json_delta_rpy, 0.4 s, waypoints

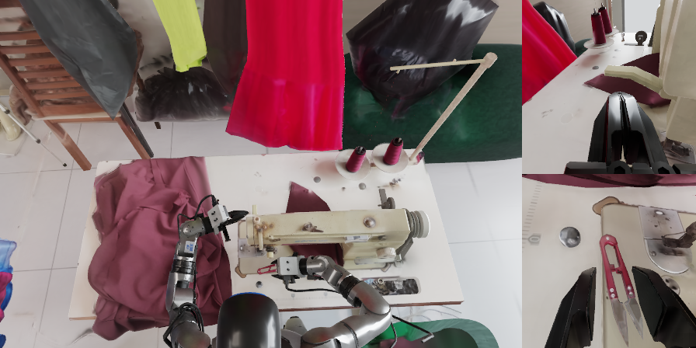R 231 -56 26, 7 80 -59, 99 1 14, 31. L 378 28 135, 33 -93 -17, -94 -32 -9, 0. Camera 19 -19 1122, 44 -1 -90, -4 -100 -1

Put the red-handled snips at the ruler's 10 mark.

{"right": {"position": {"x": 6.4, "y": -1.6, "z": -7.8}, "rotation": {"roll": 3.9, "pitch": 2.2, "yaw": 0.7}, "grip": 0.40}, "left": {"position": {"x": 0.1, "y": 0.2, "z": 0.2}}}
